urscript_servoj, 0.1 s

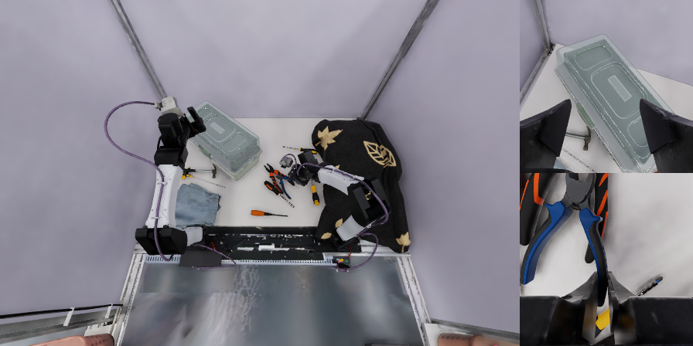R joints 25 93 52 -22 -9 -32, 308 -146 45, 34 34 -87, 85 -52 13, 12. L joints 2 70 78 -21 -5 -16, 397 325 373, 96 12 -24, 19 -95 25, 86. Camera -177 29 982, 49 2 -87, 1 -100 -2
servoj([0.4429, 1.6230, 0.9139, -0.3886, -0.1554, -0.5649]) # right
rq_move(219) # right
servoj([0.0370, 1.2272, 1.3540, -0.3691, -0.0947, -0.2762]) # left
rq_move(0) # left

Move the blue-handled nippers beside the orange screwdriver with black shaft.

servoj([0.3855, 1.5153, 0.9485, -0.5409, -0.1722, -0.6227]) # right
rq_move(255) # right
